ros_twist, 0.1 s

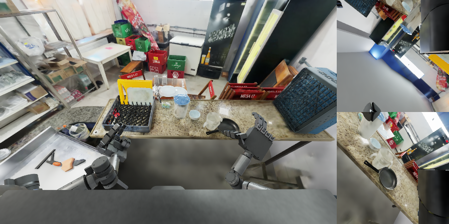R 438 -445 415, 67 11 -73, -12 99 4, 162, tips -101 4 163, -213 -171 119, -193 -198 119, -52 -80 42, -35 -101 41. L 442 277 434, 60 -57 55, 55 -21 -81, 168, tips -105 4 160, -204 186 113, -181 211 114, -47 84 40, -29 104 40. Base. Camera 35 1 1025, 68 -1 -73, 0 -100 1

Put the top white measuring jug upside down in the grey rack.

right_twist: {linear: {x: 0.000, y: 0.000, z: 0.000}, angular: {x: 0.00, y: 0.00, z: 0.00}}
right_gripper: {position: 0.162}
right_thumb: {thumb_x: 0.000, thumb_y: 0.000, thumb_z: 0.000}
right_index: {index_x: 0.000, index_y: 0.000, index_z: 0.000}
right_middle: {middle_x: 0.000, middle_y: 0.000, middle_z: 0.000}
right_ring: {ring_x: 0.000, ring_y: 0.000, ring_z: 0.000}
right_little: {little_x: 0.000, little_y: 0.000, little_z: 0.000}
left_twist: {linear: {x: 0.035, y: -0.112, z: 0.051}, angular: {x: 0.81, y: -0.56, z: -0.41}}
left_gripper: {position: 0.168}
left_thumb: {thumb_x: 0.000, thumb_y: 0.000, thumb_z: 0.000}
left_index: {index_x: 0.000, index_y: 0.000, index_z: 0.000}
left_middle: {middle_x: 0.000, middle_y: 0.000, middle_z: 0.000}
left_ring: {ring_x: 0.000, ring_y: 0.000, ring_z: 0.000}
left_little: {little_x: 0.000, little_y: 0.000, little_z: 0.000}
cmd_vel: {linear: {x: 0.000, y: 0.000}, angular: {z: 0.00}}
